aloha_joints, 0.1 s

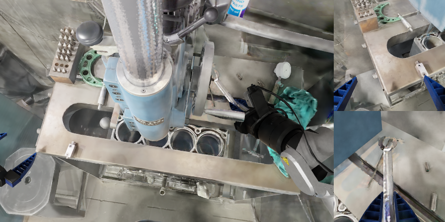R joints -32 -66 19 -114 108 -53 90, 488 -172 47, 59 50 -64, 65 -76 0, 15. L joints 34 38 71 -129 -74 -81 -55, 245 412 115, 75 -33 -57, -39 -92 2, 102. Camera 164 -10 878, 31 5 -95, 16 -99 0
[0.598, 0.668, 1.238, -2.257, -1.285, -1.414, -0.953, 1.00, -0.560, -1.160, 0.326, -1.992, 1.891, -0.919, 1.565, 0.14]

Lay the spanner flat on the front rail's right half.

[0.598, 0.668, 1.238, -2.257, -1.285, -1.414, -0.953, 1.00, -0.475, -1.213, 0.277, -2.015, 1.754, -0.884, 1.408, 0.00]
